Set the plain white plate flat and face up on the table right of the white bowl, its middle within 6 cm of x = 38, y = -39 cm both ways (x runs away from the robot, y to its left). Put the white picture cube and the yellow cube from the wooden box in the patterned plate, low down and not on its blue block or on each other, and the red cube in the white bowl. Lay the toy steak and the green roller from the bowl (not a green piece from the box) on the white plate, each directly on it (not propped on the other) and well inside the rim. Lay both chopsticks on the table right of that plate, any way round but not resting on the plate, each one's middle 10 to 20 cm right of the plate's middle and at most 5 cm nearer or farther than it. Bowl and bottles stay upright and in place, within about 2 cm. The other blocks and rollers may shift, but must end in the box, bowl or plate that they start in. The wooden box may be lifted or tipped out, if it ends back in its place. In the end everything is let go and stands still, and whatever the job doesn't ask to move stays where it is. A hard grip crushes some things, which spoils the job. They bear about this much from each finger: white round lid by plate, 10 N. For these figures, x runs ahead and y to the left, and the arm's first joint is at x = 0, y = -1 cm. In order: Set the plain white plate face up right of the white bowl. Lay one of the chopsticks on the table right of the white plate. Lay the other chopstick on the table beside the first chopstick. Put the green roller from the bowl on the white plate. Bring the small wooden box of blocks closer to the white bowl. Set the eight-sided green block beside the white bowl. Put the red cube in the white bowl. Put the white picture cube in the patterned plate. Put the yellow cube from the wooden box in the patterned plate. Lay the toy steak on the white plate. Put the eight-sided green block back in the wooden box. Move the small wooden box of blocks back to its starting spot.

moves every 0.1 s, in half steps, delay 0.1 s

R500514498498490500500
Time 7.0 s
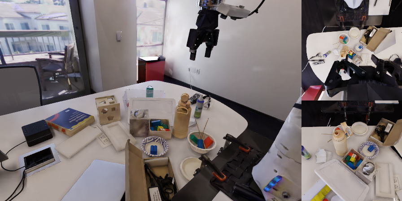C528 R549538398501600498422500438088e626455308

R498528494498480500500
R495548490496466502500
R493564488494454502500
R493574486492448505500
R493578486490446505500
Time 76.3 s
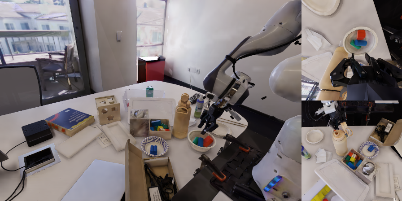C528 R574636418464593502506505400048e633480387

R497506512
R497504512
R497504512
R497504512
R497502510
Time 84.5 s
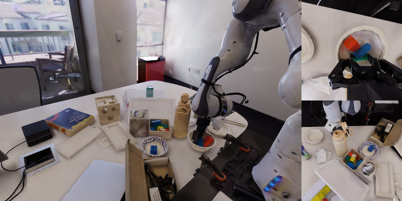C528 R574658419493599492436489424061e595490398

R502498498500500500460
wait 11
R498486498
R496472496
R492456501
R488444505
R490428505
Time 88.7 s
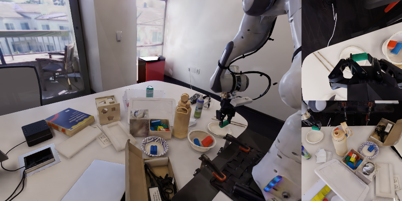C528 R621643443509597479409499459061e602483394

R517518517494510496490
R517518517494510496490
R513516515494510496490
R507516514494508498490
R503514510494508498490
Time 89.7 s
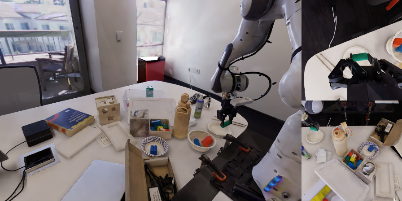C528 R624645446510597476407500463061e602486396

R498506502
R494502500
R494500500
R496498498
R498498498
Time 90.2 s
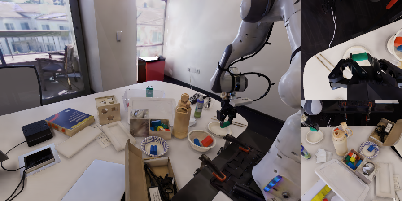C528 R624646446509597476407500464061e603487397

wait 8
R502506506496500504490
R507516512495500510490
R509532513495500510490
R511546515495498510490
R507548512497498508490
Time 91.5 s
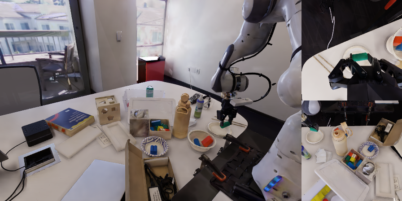C528 R625647446505596474406496465061e606488398

R501550510498496506490
R497548510
R495544512
R497534512
R499532514
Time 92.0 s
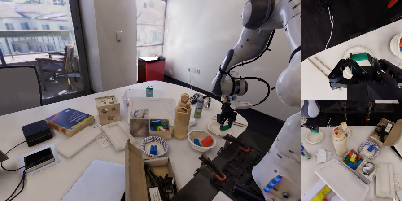C528 R625653446504596471407494464061e608493401

R499530514
R501532514
R501528514
R501524514
R499520514
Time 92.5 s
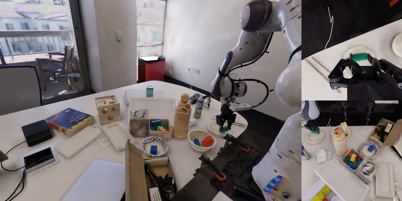C528 R625656446504596471407493464061e608495402

R499518514
R499514510
R500510502
R500506494
R499502492
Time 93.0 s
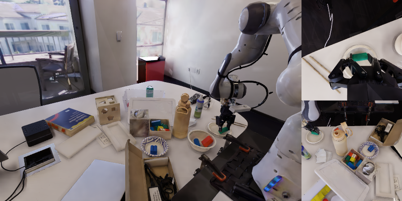C528 R625658447503596473407493464061e608497403

R498498494
R498496494
R498496494
R498496494
R498496494
R498496494
R498496494
R498496494
R498496494
R498496494
R498496494
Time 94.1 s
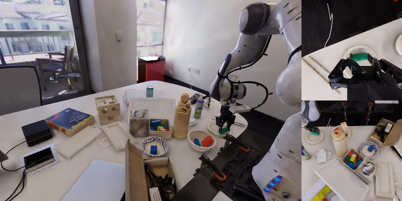C528 R625658447503596473407493463061e608497403

R498496494
R500496494
R500496498
R500496500
R500496502
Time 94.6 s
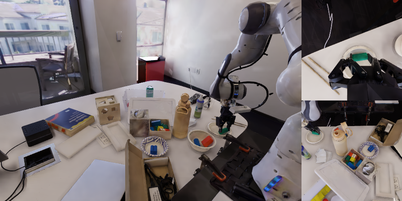C528 R625658446503596473407493464061e608497403

R500496502
R502496502
R502496502
hold
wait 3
R502500498498500498514
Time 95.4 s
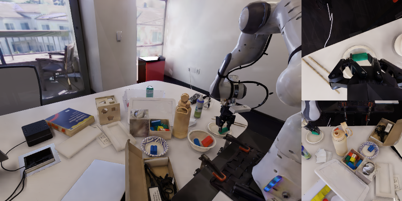C528 R624658447503596473407493463061e608497403

R502500498498500498509
R502500498498500498509
hold
hold
hold
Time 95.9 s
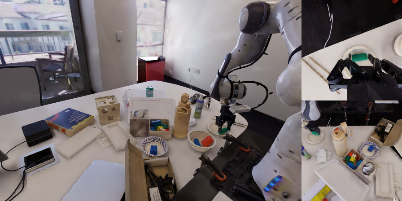C528 R625658446504596473407493463070e607496402

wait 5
R500476500
R500450496
R488422499502508498500
R476400500504514498500
R450384503506528496500
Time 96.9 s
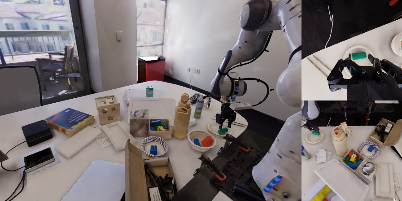C528 R624650448504596473406494466070e605491399

R428374507508540494500
R415376511509550491500
R409382514511552491500
R409396516511554491500
R411410518511556491500
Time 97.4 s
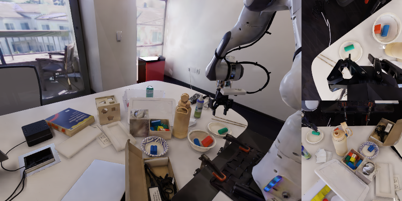C528 R607626454502598479400501497070e598477388

R421428521511552491500
R427442525509550491500
R443458522508540494500
R441464524508540494464
R438466530508544494464
